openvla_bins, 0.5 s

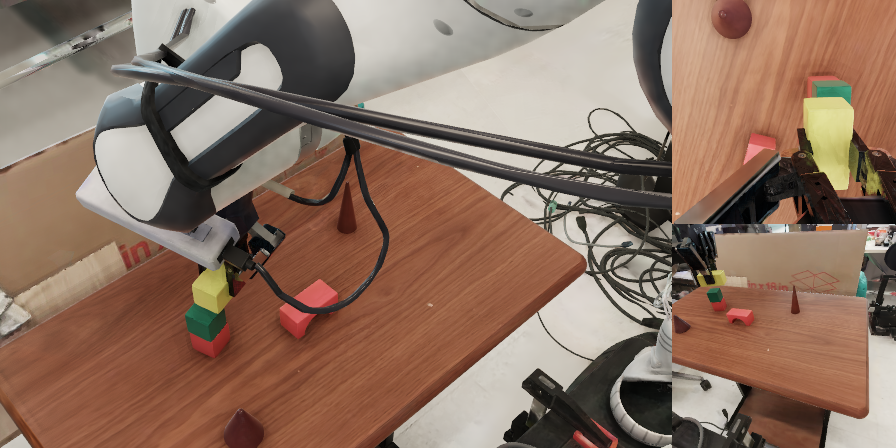R -112 51 824, -3 70 72, -87 -36 32, 29. Camera 730, 0 -70 -72

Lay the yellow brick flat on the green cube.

116 137 131 129 128 126 0
